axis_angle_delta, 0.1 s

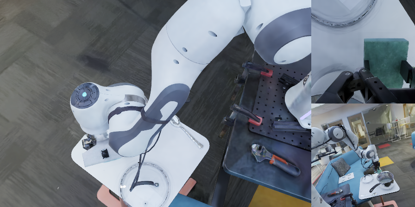R 573 334 93, -1 -1 -100, 81 59 -2, 50. Camera 313 594 974, 17 -47 -87, -94 -34 0

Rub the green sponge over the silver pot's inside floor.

position: 0.9 1.3 -4.0; rotation: 0.02 -0.98 -0.19 1.0; gripper: 0.9
